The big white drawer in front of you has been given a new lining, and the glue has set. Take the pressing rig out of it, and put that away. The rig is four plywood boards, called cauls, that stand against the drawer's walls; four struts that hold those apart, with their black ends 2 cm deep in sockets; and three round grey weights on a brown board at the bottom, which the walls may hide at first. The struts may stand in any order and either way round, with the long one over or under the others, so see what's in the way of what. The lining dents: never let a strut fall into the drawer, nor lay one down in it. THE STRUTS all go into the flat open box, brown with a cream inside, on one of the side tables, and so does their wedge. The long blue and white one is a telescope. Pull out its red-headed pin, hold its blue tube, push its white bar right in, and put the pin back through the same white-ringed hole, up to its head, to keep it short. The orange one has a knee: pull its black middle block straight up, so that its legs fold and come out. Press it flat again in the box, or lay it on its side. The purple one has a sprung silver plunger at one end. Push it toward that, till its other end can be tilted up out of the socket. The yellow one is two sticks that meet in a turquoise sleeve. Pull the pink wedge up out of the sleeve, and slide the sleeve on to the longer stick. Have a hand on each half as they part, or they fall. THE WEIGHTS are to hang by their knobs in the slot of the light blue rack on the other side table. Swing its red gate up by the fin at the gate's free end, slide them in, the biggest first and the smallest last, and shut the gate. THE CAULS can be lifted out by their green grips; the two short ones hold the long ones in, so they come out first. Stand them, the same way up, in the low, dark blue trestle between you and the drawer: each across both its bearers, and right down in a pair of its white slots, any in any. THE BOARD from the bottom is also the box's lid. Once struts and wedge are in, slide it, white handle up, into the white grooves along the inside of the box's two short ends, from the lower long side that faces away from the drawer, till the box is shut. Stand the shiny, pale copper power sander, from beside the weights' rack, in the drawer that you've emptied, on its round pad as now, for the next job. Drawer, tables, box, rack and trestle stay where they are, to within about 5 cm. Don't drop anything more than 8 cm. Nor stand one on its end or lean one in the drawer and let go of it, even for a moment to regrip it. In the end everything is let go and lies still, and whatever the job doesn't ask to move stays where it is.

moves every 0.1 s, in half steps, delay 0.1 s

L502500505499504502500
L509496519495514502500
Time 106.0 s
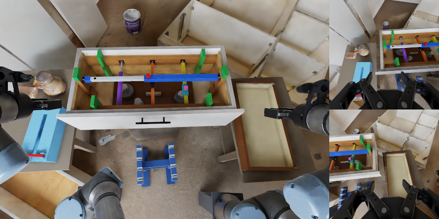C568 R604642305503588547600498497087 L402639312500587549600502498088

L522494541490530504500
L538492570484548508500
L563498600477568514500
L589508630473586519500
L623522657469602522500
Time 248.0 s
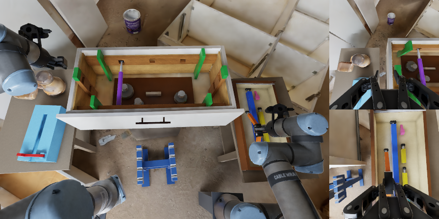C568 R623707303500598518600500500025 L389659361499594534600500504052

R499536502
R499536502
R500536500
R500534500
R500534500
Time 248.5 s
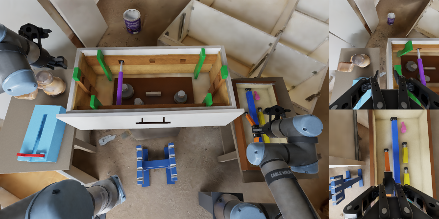C568 R623712303500598518600500500025 L389659361499594534600500504052

R500534500
R500534500
R500534500
R500534500
R500534500
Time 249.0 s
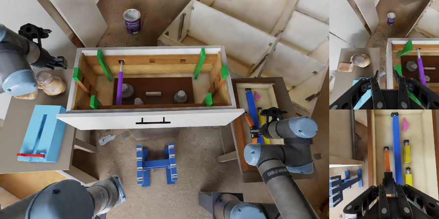C568 R623717303500598518600500500025 L389659361499594534600500504052

R500534500
R500534500
R500534500
R500534500
R500534500
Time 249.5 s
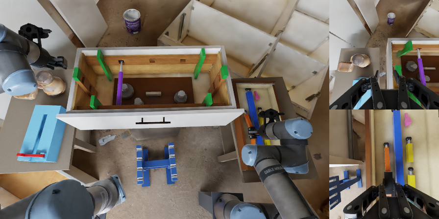C568 R623722303500598518600500500025 L389659361499594534600500504052

R500534500
R500534500
R500534500
R500534500
R500534500
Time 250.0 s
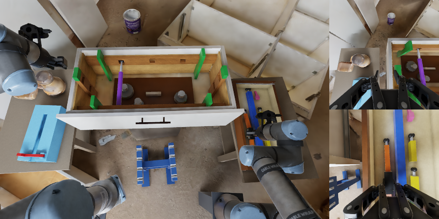C568 R623726303500598518600500500025 L389659361499594534600500504052

R500526500
R500518500
R500510500
R499508497
R499506497498500499514
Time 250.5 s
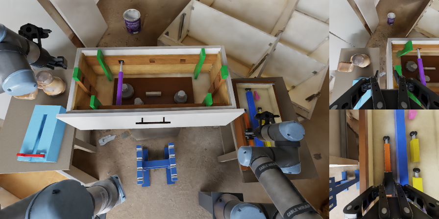C568 R623729304500598519600500500025 L389659361499594534600500504052

R499506497498500499509
R499504497498500499509
R499504497498500499509
R496504498
R500500500
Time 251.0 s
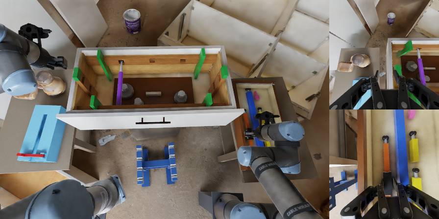C568 R624730304501598518600499500034 L389659361499594534600500504052

hold
hold
hold
hold
hold
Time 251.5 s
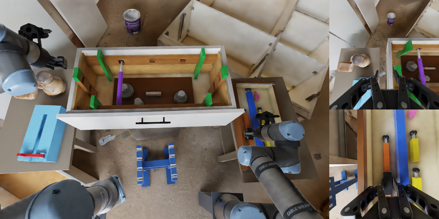C568 R624730304501598518600499500034 L389659361499594534600500504052

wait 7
R501488498
R499476497
R499466497
R500456500
R500452500502500501518
R500450500502500501518
R500450500500500500518
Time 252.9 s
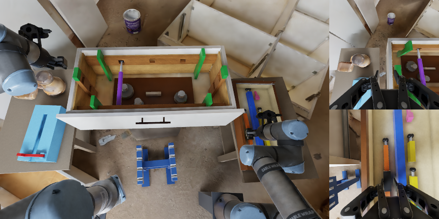C568 R624726303501598518600499500034 L389659361499594534600500504052

R500460500500500500518
R500472500
R500484500
R500492500
R500496500
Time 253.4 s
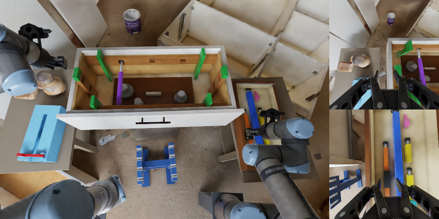C568 R624720303500598518600500500052 L389659361499594534600500504052

hold
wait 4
R495488507
R484456517
R470408531501500498500
R452354537
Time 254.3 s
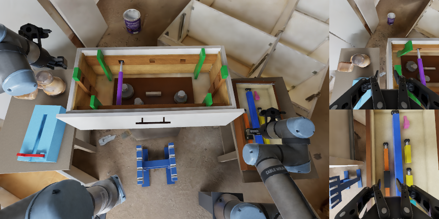C568 R623718304501598518600499500052 L389659361499594534600500504052

R439306533502500496500
R431272519
R431262500502500494500
R438280483
R452324474
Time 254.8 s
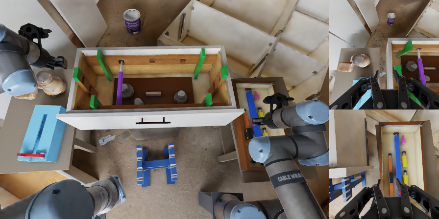C568 R614690309502598519600498500052 L389659361499594534600500504052

R469382476
R483430482
R491464490
R496484494
R499492497
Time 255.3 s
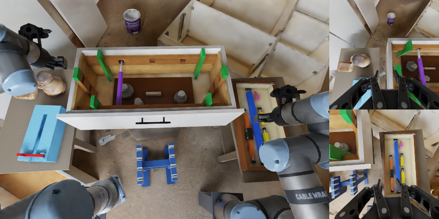C568 R610672306503598519600497500052 L389659361499594534600500504052

hold
hold
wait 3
R492498514
R467492549503500497500
R426484601506498496500
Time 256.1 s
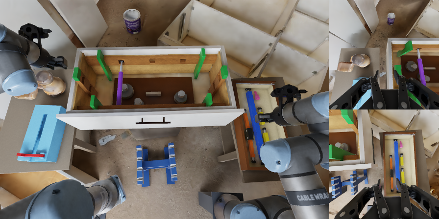C568 R609671306504598519600496500052 L389659361499594534600500504052

R368476662509498493500
R296474716514498493500
R320480683511498494500
R255488706516498494500
R308494650512498496500
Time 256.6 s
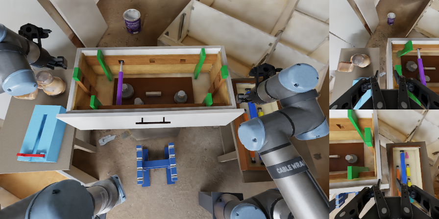C568 R590668329506597524600493500052 L389659361499594534600500504052

R229506669517498496500
R284508625514498497500
R194522637520498499500
R257520601515498500500
R166538602521496502500
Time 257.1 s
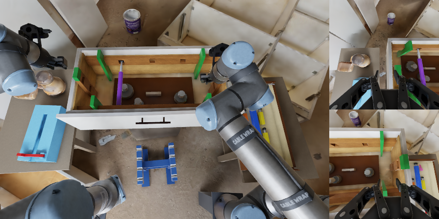C568 R559668350508595530600491501052 L389659361499594534600500504052

R237534571516498502500
R301528547512498503500
R232546536515498506500
R292538522511498505500
R198560509517496507500
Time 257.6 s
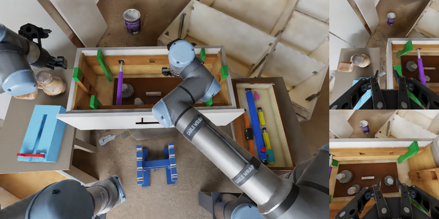C568 R520672362507592538600492501052 L389659361499594534600500504052

R259550502513498505500
R201566480516496509500
R273554478512498507500
R244564459513496510500
R253566448513496510500
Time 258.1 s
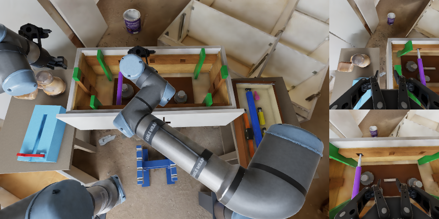C568 R477681363503589546600496502052 L389659361499594534600500504052

R307554455510498508500
R345546457508498506500
R404530471505500504500
R442520483
R470512490
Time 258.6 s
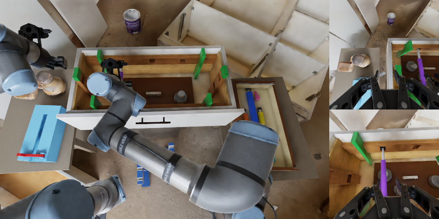C568 R450688357499587550600499503052 L389659361499594534600500504052

R484506496
R493504497
R496504498
R498502499
hold
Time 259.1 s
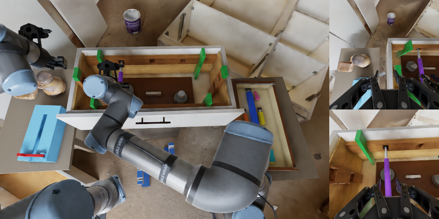C568 R447689356499586551600500503052 L389659361499594534600500504052

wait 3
R500510506
R499522513
R501530520
R501530520
R502532520
R502532520
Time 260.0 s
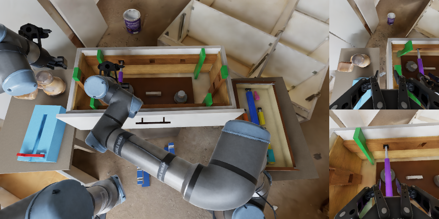C568 R446692357499586551600500503052 L389659361499594534600500504052

R503530519
R503530519
R502528516
R504522512500500500460
R503516508500500500460
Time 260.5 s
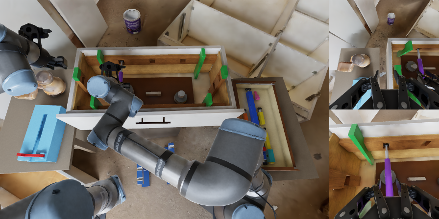C568 R446696360498586551600500503052 L389659361499594534600500504052

R502510505500500500460
R503506503
R503504503500500500463
R504502502500500500477
R504502502500500500478
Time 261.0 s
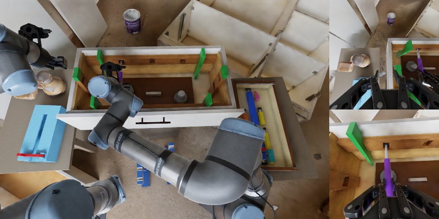C568 R446697361498586551600500503023 L389659361499594534600500504052

R504502502500500500478
R504502500
R503502499
R503502499
R503502499
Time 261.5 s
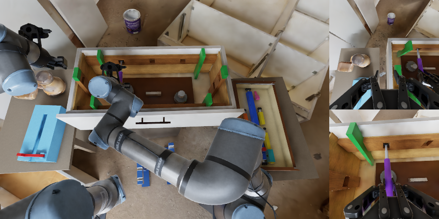C568 R446697361498586551600501503023 L389659361499594534600500504052

R502502505
R502502512
R502502516
R503502519
R503502519
R503502519
R500500500
hold
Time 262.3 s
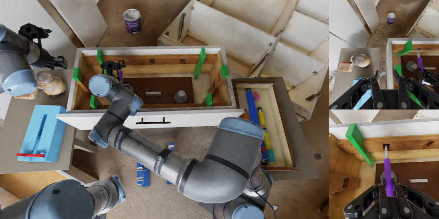C568 R446697363498586551600501503023 L389659361499594534600500504052

R501500487
R501500487
R501500487
R500500489
R501500498
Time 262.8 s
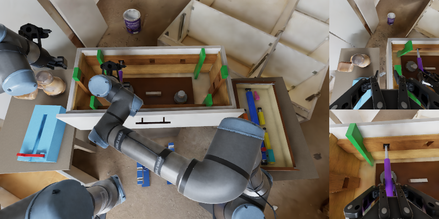C568 R446697362498586551600501503023 L389659361499594534600500504052

R501500503
R500502504
R501502507
R502502512
R502502512
R502502512
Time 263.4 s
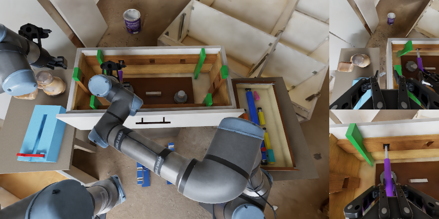C568 R446697362498586551600501503023 L389659361499594534600500504052

R502502512
R502502512
R502502512
R502502510
R502502510
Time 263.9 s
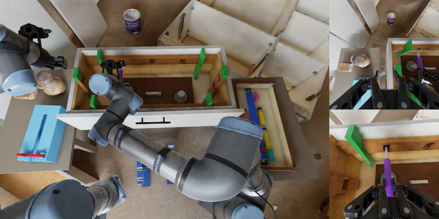C568 R446697364498586551600501503023 L389659361499594534600500504052

R503502508
R502502510
R502502510
R502500510
R502500510
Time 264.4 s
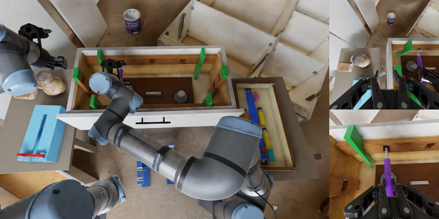C568 R446697365498586551600501503023 L389659361499594534600500504052

R502500510
R504498510
R502498510
R503498508
R504498506
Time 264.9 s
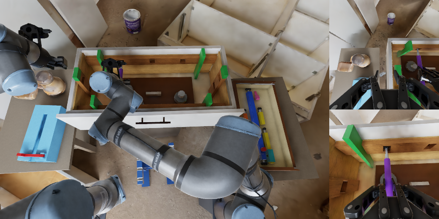C568 R446698366498586551600500503023 L389659361499594534600500504052

R503498503
R503498503
R503498503
R503496503
R503496503
R503496503
R503496503
R503496503
R503496503
R503496503
R502496505
R503496508
R502496510
R502496510
R502496510
R502496510
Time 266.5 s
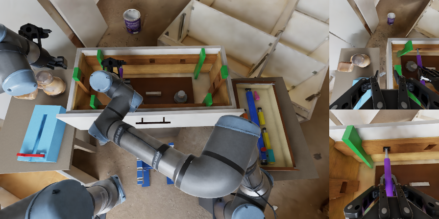C568 R446698367498586551600500503023 L389659361499594534600500504052

R502496510
R502496510
R503496508
R503496508
R504496506
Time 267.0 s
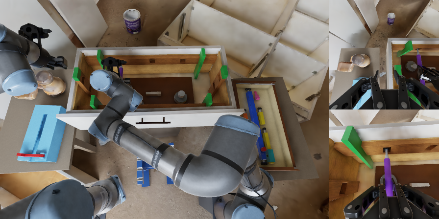C568 R446698368498586551600500503023 L389659361499594534600500504052

R502496505
R503496503
R503496503
R503498503
R503496503
R503496503
R503496503
R503496503
R503496503
R503496503
R503486503489500500490
R503474503477500499490
R503474503477500499490
R503466503470500499490
R502462505466500499490
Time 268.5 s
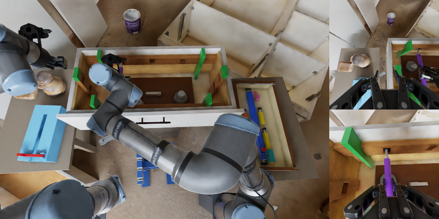C568 R446696368498589546600500504023 L389659361499594534600500504052

R502466505470500499490
R502466494475500498490
R503468482479500498490
R504472476483500499490
R503472471485500500490
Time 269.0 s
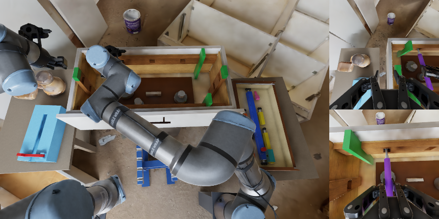C568 R446691367499595531600500504023 L389659361499594534600500504052

R505470467485500500490
R504472469487500499490
R504472469489500500490
R504472469493502501490
R503474471494502500490
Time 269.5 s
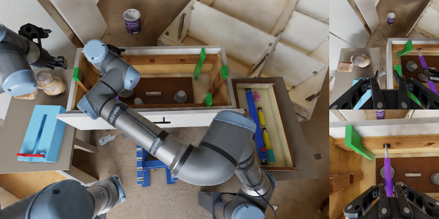C568 R446688363499597524600500504023 L389659361499594534600500504052

R501474472
R501478472
R498478473
R499478476497500501490
R500482478
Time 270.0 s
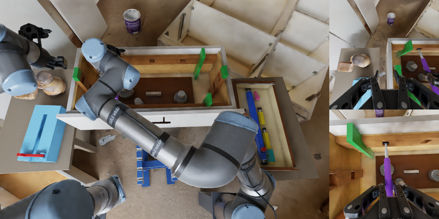C568 R447686359500598522600500503023 L389659361499594534600500504052

R500484478
R501486481
R501486483
R501476487
R499466491
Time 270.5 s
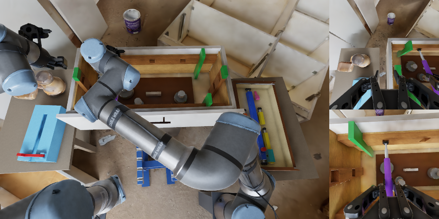C568 R447684357500598521600500503023 L389659361499594534600500504052

R500464494
R498468495
R500474496
R499482497
R499486497
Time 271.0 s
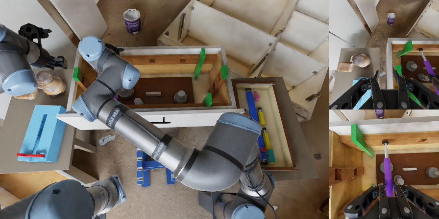C568 R447681356500598521600500503023 L389659361499594534600500504052

R499488497
R499490497
R499492497
R499494497
R499496497
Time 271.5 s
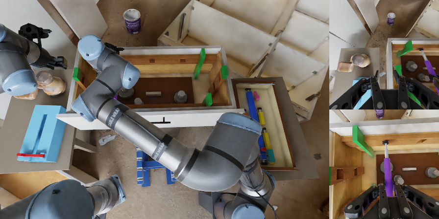C568 R447680356499598521600500503023 L389659361499594534600500504052

hold
hold
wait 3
R542472513497500501490
R634410532498500504490
R727354542500502506490
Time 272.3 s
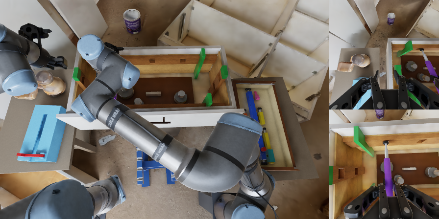C568 R447679355499598521600500503023 L389659361499594534600500504052

R710366537
R705374527
R642416513
R592448508
R552472504
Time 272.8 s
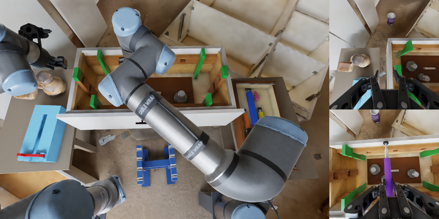C568 R474661360497598521600503503023 L389659361499594534600500504052

R527488503
R513494501
R506498500
R504500500
hold
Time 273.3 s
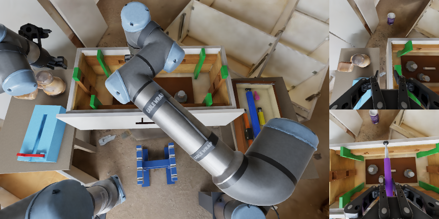C568 R480658361496598521600503503023 L389659361499594534600500504052

hold
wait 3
R517498507
R573494524501500503490
R655490543502500505490
R755488554505502509490
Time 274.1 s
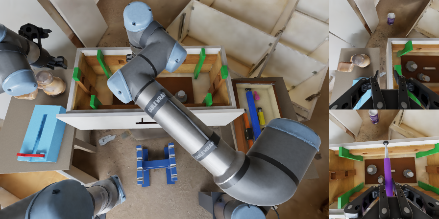C568 R484658362496598521600503503023 L389659361499594534600500504052

R728490545506502507490
R797492536508502508490
R727494521506502507490
R796498501508502506490
R729500495507502505490
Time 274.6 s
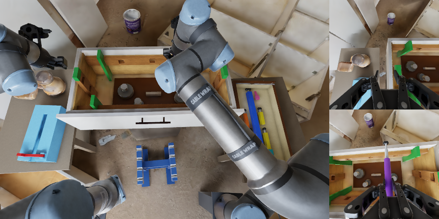C568 R520656368493597523600507502023 L389659361499594534600500504052

R796506469511502505490
R729506469509502504490
R786516437514502504490
R718514443512502503490
R760522411514502502490
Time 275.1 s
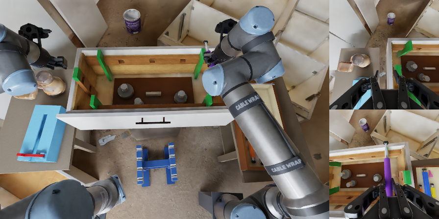C568 R560657365491596528600509501022 L389659361499594534600500504052

R696518425511502500490
R722528397513502499490
R724534378516502498490
R677528398513500499490
R660530395513500499490
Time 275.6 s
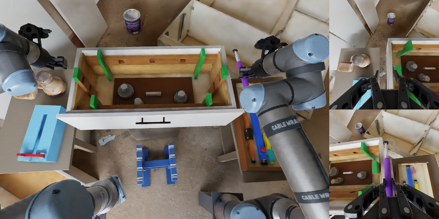C568 R594660351491593535600509501022 L389659361499594534600500504052

R619524417510500498490
R581518440507500499490
R550512462
R525506480
R513504490
